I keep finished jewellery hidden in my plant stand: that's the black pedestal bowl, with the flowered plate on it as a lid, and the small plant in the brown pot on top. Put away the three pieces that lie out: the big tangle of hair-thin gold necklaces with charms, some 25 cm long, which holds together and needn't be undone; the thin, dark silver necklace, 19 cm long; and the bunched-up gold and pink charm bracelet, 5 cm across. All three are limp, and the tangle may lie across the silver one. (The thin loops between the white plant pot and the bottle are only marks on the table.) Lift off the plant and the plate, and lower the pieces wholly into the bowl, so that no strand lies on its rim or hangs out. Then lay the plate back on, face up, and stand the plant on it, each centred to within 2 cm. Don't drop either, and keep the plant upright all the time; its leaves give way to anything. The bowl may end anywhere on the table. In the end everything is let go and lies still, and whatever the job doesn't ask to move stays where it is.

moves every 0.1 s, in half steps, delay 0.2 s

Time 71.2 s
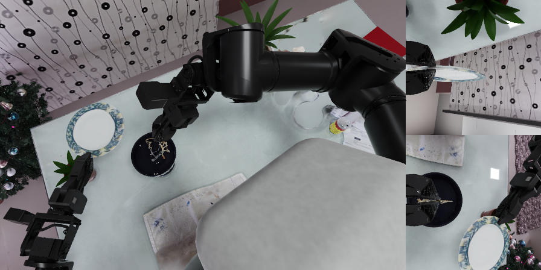C572 R468657297445579471453500588002e583607312 L418670291509530595502405530003e442631154

hold
hold
hold
hold
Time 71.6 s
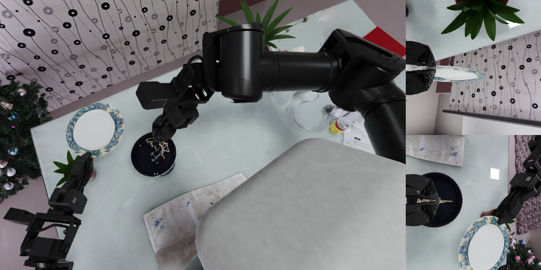C572 R468657297445579471453500588002e583607312 L418670291509530595502405530003e442631154

hold
hold
hold
hold
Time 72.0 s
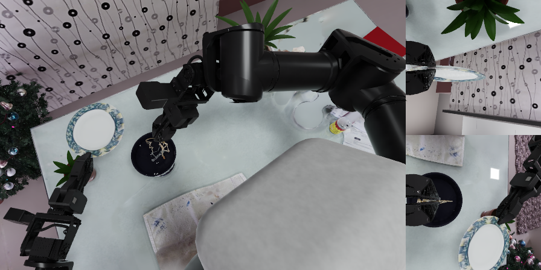C572 R468657297445579471453500588002e583607312 L418670291509530595502405530003e442631154

hold
hold
hold
hold
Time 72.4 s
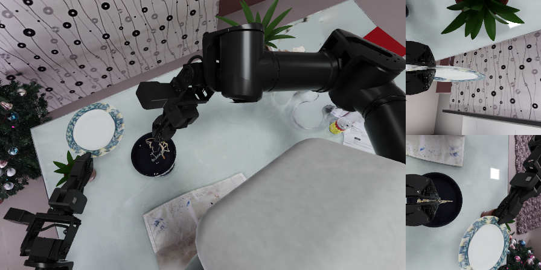C572 R468657297445579471453500588002e583607312 L418670291509530595502405530003e442631154

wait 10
R497512497
R491522496
R491526494
R492526492
R489528493
R488532491
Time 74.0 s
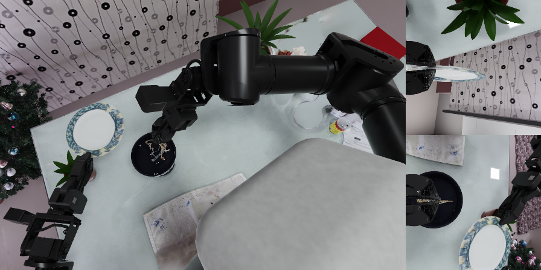C572 R467661297445579471453500588002e582609311 L418670291509530595502405530003e442631154

R488532489
R494522492
R495522495
R493526496
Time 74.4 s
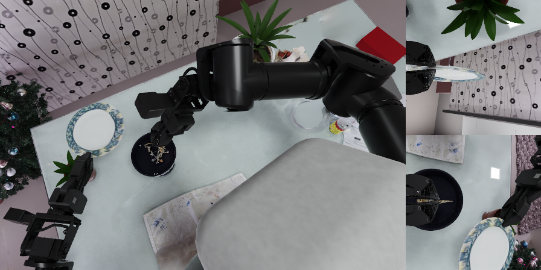C572 R466666295445579471453500588002e581611310 L418670291509530595502405530003e442631154

R492534492
R492534492
R495522495
R497522497
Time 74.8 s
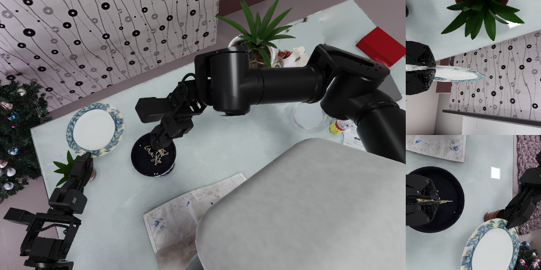C572 R464671295445579471453500588002e581613309 L418670291509530595502405530003e442631154

R497526497
R499536496
R499536496
R499524498
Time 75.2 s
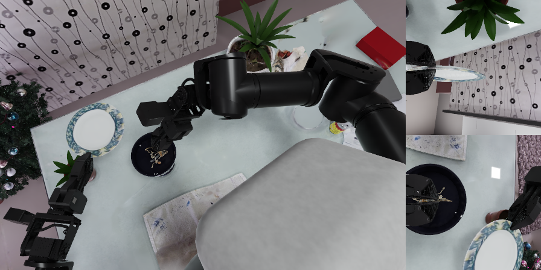C572 R464676294445578471453500588002e580615308 L418670291509530595502405530003e442631154

R497522497
R497526497
R499536496
R501536496
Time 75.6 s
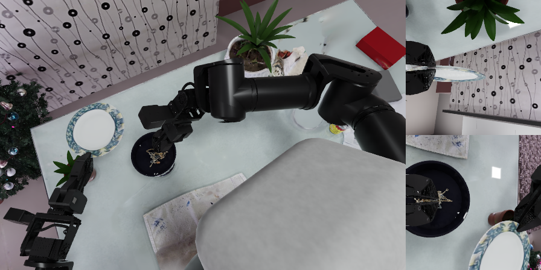C572 R464680295445578471453500588002e580617308 L418670291509530595502405530003e442631154

R500524498
R499524498
R497528497
R499528496
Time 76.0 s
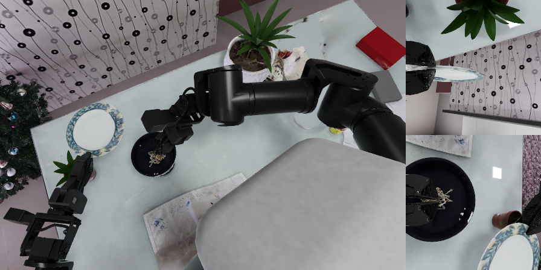C572 R464685295445578471453500588002e580619307 L418670291509530595502405530003e442631154

R501516496500500500533
R499504498500500500533
R499502498500500500527
R499502498500500500511
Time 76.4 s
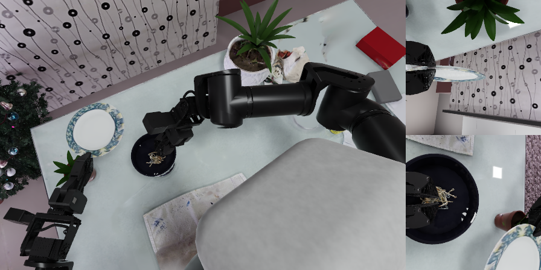C572 R464688294445579471454500589024e580620306 L418670291509530595502405530003e442631154

hold
hold
R499492498
R500480500
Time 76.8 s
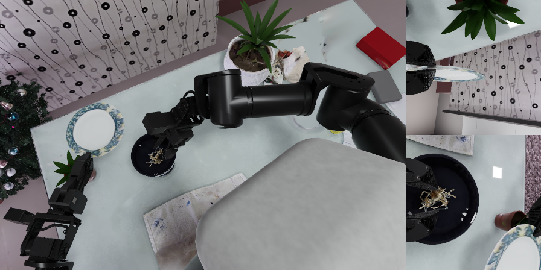C572 R464688294445578471454500589034e580620306 L418670291509530595502405530003e442631154

R498470500502498500514
R501468502502500500514
R504468501500500500510
R503466503
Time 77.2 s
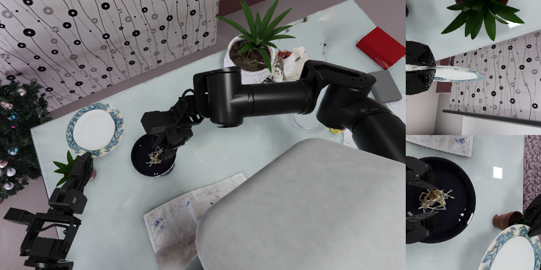C572 R464684294446579471453500588044e580618307 L418670291509530595502405530003e442631154

R503468503
R508470502500500502512
R512472501500500500512
R514472501500500500509
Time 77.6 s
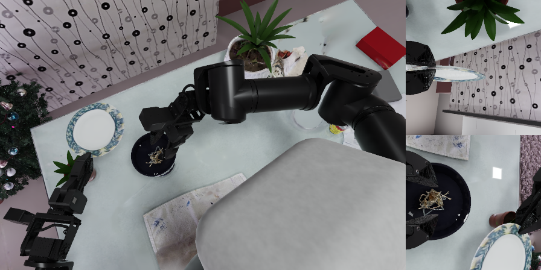C572 R465678294445579471453500588049e581616308 L418670291509530595502405530003e442631154

R513470499
R514472501
R512474501502500500505
R512474501502500500505
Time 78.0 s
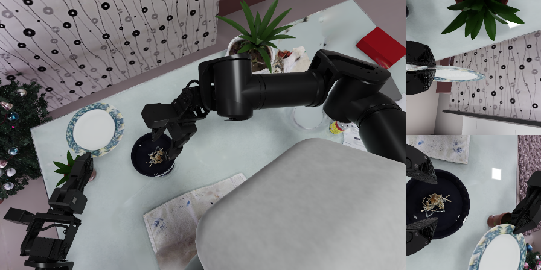C572 R468673293446579471453500588058e583614309 L418670291509530595502405530003e442631154

R508484502
R501494504
R501500502
hold
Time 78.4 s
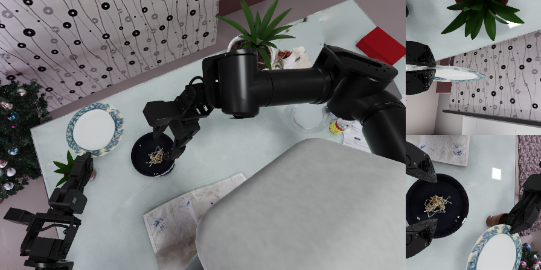C572 R469670293445579472453499588062e585613309 L418670291509530595502405530003e442631154

hold
hold
hold
hold
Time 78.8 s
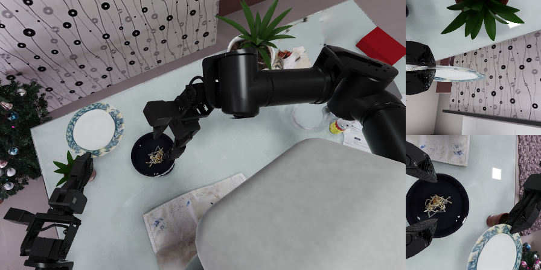C572 R469670293445579472453499588062e585613309 L418670291509530595502405530003e442631154

hold
hold
hold
hold
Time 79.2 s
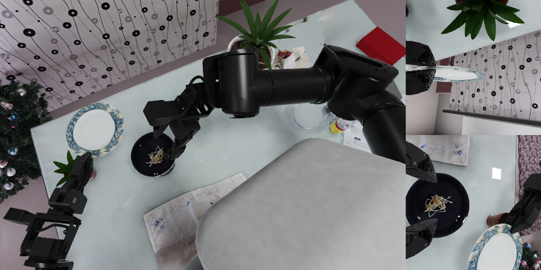C572 R469670294445579472453499588062e585613310 L418670291509530595502405530003e442631154

hold
hold
hold
hold
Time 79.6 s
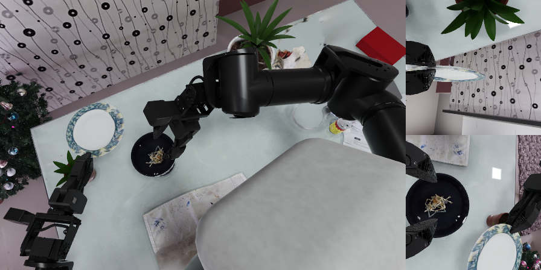C572 R469670293445579472453499588062e585613310 L418670291509530595502405530003e442631154

hold
hold
hold
hold
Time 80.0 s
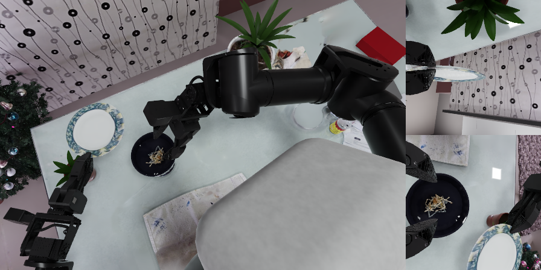C572 R469670293445579472453499588062e585613309 L418670291509530595502405530003e442631154

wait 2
R499498498e500502498
R495498495497502503500e503510495
R489498493492502508500e509520490
R488498491489504512500e514530485
R489498493489506512500e517540479
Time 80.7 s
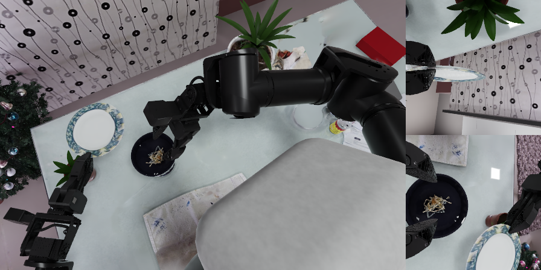C572 R468669292443576470453500588062e586615308 L418670291509530595502405530003e442631154

R488496491486508515500e521548472
R488496491483510519500e527554465
R492500498483514521500e533558458
R497502503481516520500e539562450
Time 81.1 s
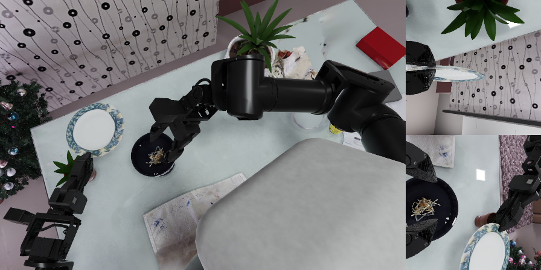C572 R466668290434567466457504590062e590624303 L418670291509530595502405530003e442631154

R505506512481518520500e541562442
R514510520483520521500e547560433
R526520527483524519500e553558426
R540528532484526517500e556552419
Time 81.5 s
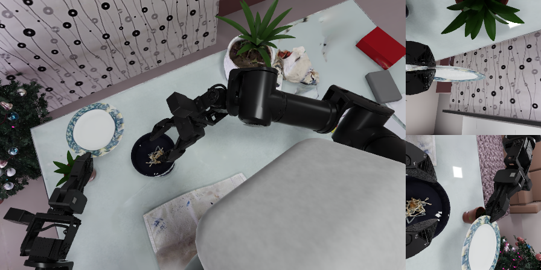C572 R466668292421551467467509594062e598635292 L418670291509530595502405530003e442631154

R555540536487528513500e560546412
R571548538487528511500e564538406
R584558535490530508500e565528400
R599568534493530502500e567516399
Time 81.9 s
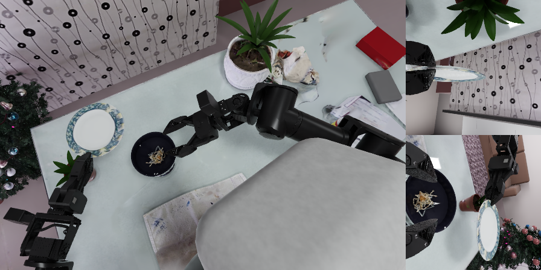C572 R475674299410539478483515597062e610644276 L418670291509530595502405530003e442631154

R613572525494528499500e567504399
R625574520497528495500e567492399
R633576509500526492500e567482399
R639576496501522488500e564472404
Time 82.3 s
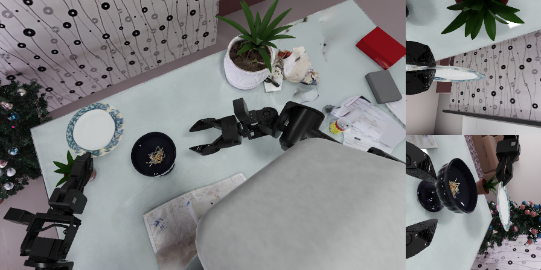C572 R496686306407537495502517599062e623645256 L418670291509530595502405530003e442631154

R643572487502518484500e561462410
R645564477504514482500e559452417
R643556468505510481500e555444425
R639550461505508481500e551440432
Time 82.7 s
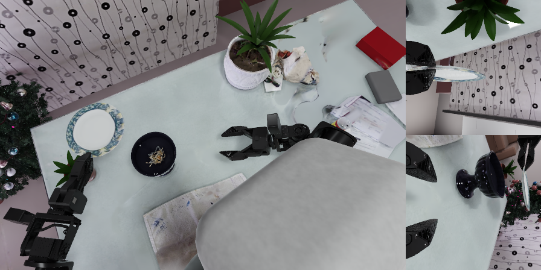C572 R524699304411545508516513598062e635638239 L418670291509530595502405530003e442631154

R630538457505504481500e545436441
R622534453503500478500e541436450
R612524455505498481500e534436459
R601516454504496482500e531436464
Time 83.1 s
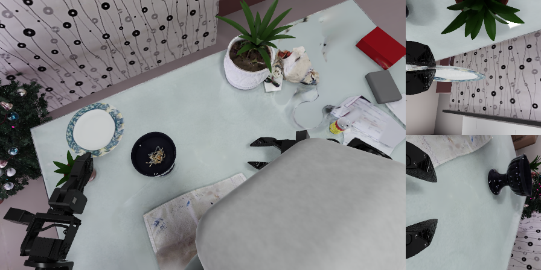C572 R549707296418556512519507598062e644626227 L418670291509530595502405530003e442631154

R593514454502494482500e527440472
R580508459502492484500e524444479
R566504464503492486500e518452484
R555502468503494488500e515458487
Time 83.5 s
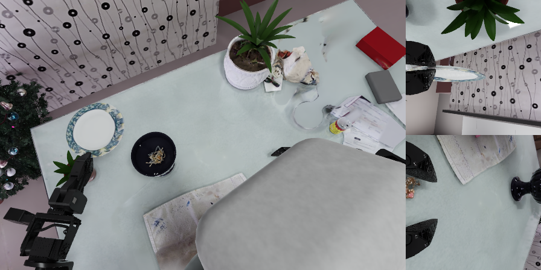C572 R567709287424564511515502599062e650615221 L418670291509530595502405530003e442631154

R543502473500494490500e513466491
R531500481500496492500e507476496
R519500490e505484497
R509500496e502494499
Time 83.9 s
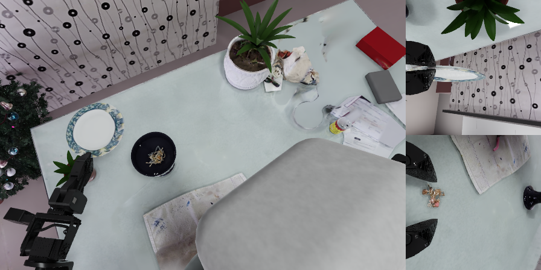C572 R575709282428569508511500599062e652609219 L418670291509530595502405530003e442631154

R504502499
R504502501
R504502501
hold
